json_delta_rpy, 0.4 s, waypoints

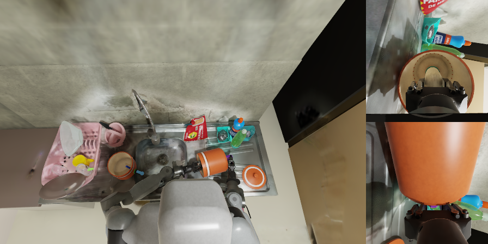R 378 -352 201, 90 -18 -38, 40 9 91, 33. L 346 -202 198, 24 -97 0, 19 5 98, 48. Camera 31 -9 1378, 47 -3 -88, -4 -100 1

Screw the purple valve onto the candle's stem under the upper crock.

{"right": {"position": {"x": 1.6, "y": 1.4, "z": -1.5}, "rotation": {"roll": 0.2, "pitch": -0.3, "yaw": 0.5}, "grip": 0.23}, "left": {"position": {"x": 3.6, "y": -2.2, "z": 3.1}, "rotation": {"roll": 0.3, "pitch": -0.2, "yaw": -0.1}, "grip": 0.41}}
